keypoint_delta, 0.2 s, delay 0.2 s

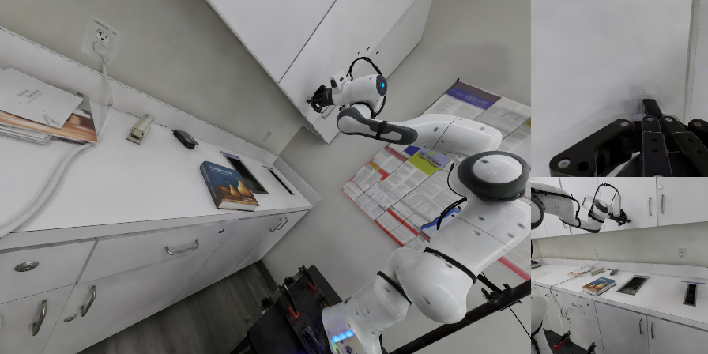R 151 -178 946, -35 39 85, 40 88 -24, 0. Camera 356, 22 29 93, 80 -60 0

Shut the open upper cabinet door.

R536504449482462511517539490
